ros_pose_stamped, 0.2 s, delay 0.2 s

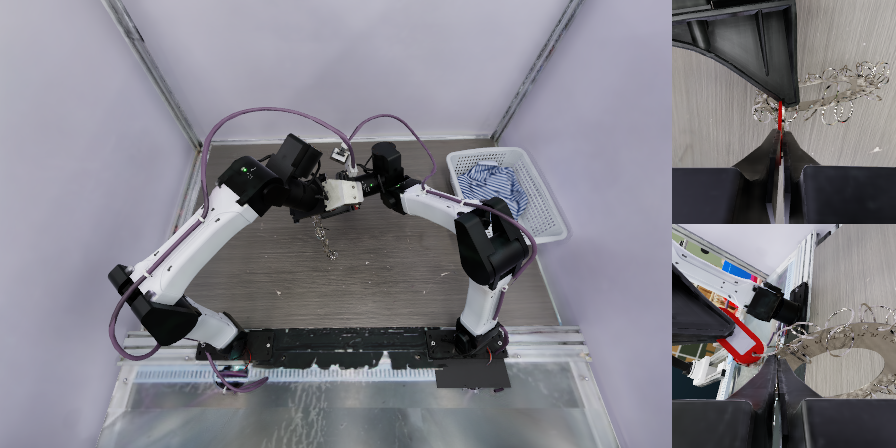R 282 57 222, -29 96 -6, 56 12 -82, 2. L 264 75 268, 33 -45 -83, -94 -12 -31, 3. Camera -112 15 856, 49 2 -87, 0 -100 -3
right_pose: {position: {x: 0.2824, y: 0.0572, z: 0.2223}, orientation: {x: -0.655, y: -0.315, z: -0.108, w: 0.678}}
right_gripper: {position: 0.0022}
left_pose: {position: {x: 0.2639, y: 0.0753, z: 0.2678}, orientation: {x: 0.690, y: -0.662, z: 0.287, w: 0.050}}
left_gripper: {position: 0.0034}

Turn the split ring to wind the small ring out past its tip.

right_pose: {position: {x: 0.2846, y: 0.0565, z: 0.2208}, orientation: {x: -0.659, y: -0.309, z: -0.111, w: 0.676}}
right_gripper: {position: 0.0000}
left_pose: {position: {x: 0.2625, y: 0.0745, z: 0.2674}, orientation: {x: 0.739, y: -0.608, z: 0.281, w: 0.076}}
left_gripper: {position: 0.0000}
